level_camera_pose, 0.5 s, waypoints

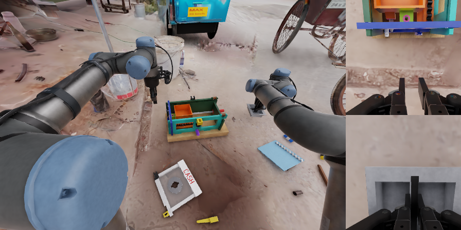R 608 675 632, 0 100 -1, -12 -1 -99, 10. L -117 473 534, 0 100 -1, 11 -1 -99, 20. Camera 750, -2 75 66, 100 3 0
R652669408500600499488499401010 L471618384500600499511499401020

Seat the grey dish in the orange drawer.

R620645414500600500527500404000 L454611384500600499511499401019
